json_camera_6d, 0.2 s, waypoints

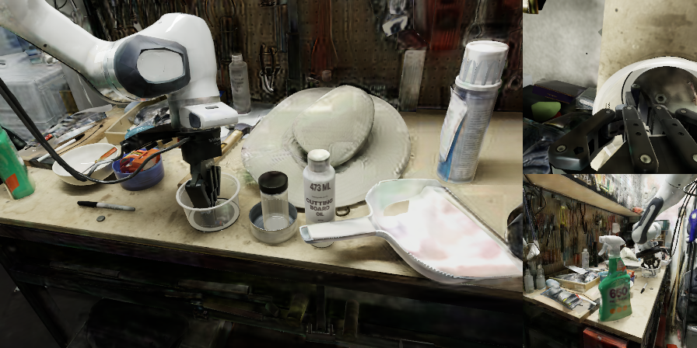R -96 80 666, 8 97 24, 16 -25 96, 13. Camera 449, -8 -83 -56
{"arm": {"position": [-0.096, 0.080, 0.666], "rotation": [-0.984, 0.042, 0.172, 0.156, -0.252, 0.955], "gripper": 0.013}}

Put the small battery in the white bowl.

{"arm": {"position": [-0.095, 0.083, 0.667], "rotation": [-0.984, 0.045, 0.173, 0.157, -0.250, 0.955], "gripper": 0.013}}
